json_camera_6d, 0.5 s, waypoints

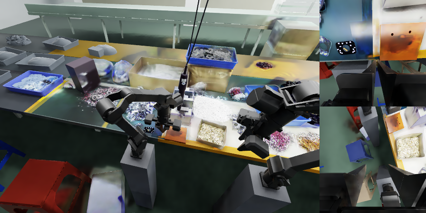R 292 131 540, -37 67 65, 47 -47 75, 53. L 17 133 823, 0 73 68, 96 18 -20, 2. Camera 715, 0 -73 -68
{"right": {"position": [0.292, 0.131, 0.540], "rotation": [-0.805, -0.577, 0.136, 0.466, -0.473, 0.748], "gripper": 0.053}, "left": {"position": [0.017, 0.133, 0.823], "rotation": [0.274, -0.654, 0.705, 0.962, 0.185, -0.202], "gripper": 0.002}}

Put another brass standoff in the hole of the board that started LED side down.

{"right": {"position": [0.292, 0.131, 0.540], "rotation": [-0.807, -0.574, 0.137, 0.463, -0.473, 0.749], "gripper": 0.052}, "left": {"position": [-0.045, 0.116, 0.867], "rotation": [-0.377, -0.620, 0.688, 0.926, -0.254, 0.279], "gripper": 0.000}}
